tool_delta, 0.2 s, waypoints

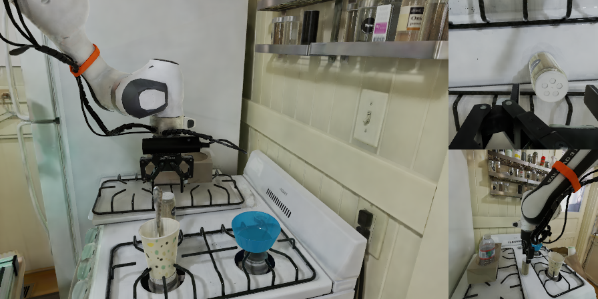R -139 382 738, 0 100 0, -98 0 -22, 72. Camera 511, 1 32 95, 100 -4 0

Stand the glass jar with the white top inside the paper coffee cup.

R502500518500500500501
